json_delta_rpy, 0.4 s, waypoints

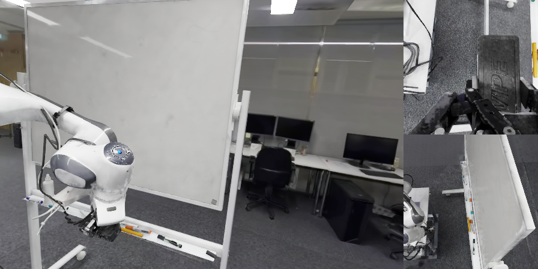R 251 -267 259, 24 43 -87, 95 6 29, 50. Camera -188 -732 699, 93 32 -19, 34 -94 10

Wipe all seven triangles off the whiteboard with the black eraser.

{"arm": {"position": {"x": 47.9, "y": 34.1, "z": -22.0}, "rotation": {"roll": 0.0, "pitch": 0.6, "yaw": -0.2}, "grip": 0.11}}
